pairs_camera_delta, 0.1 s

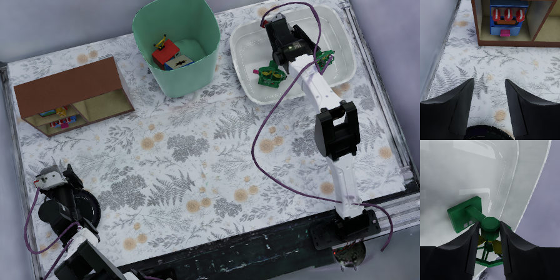R 313 -274 1405, 48 -36 80, 57 -55 -60, 30. L -429 84 1314, -32 -84 44, 94 -32 7, 45. Camera 1387, 0 -23 -97

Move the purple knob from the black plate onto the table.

R: position x=+0 y=+3 z=+1 rotation rx=-0.5 ry=-0.5 rz=+0.1 grip=-30 | L: position x=+12 y=+35 z=-6 rotation rx=-5.3 ry=+2.3 rz=+2.8 grip=-1
